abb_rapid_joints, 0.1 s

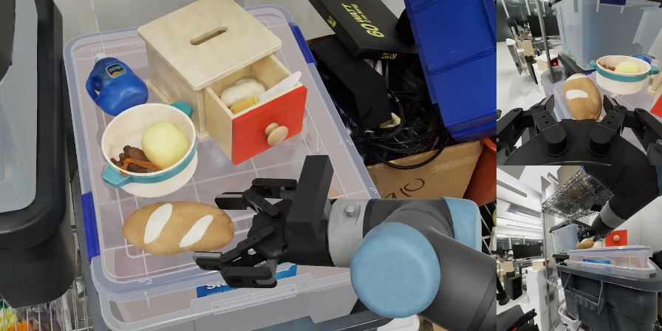R joints -222 -81 103 -74 -26 -130, 569 -32 300, 41 85 -34, 90 -44 -1, 77. Camera 128 4 968, 62 -11 -78, -18 -98 0
MoveAbsJ [-222.1,-81.4,102.6,-73.8,-25.5,-130.0], vmax, fine, tool0;
g_MoveTo 77.1;

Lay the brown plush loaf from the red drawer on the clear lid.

MoveAbsJ [-224.0,-84.4,98.9,-64.1,-26.8,-133.4], vmax, fine, tool0;
g_MoveTo 76.9;
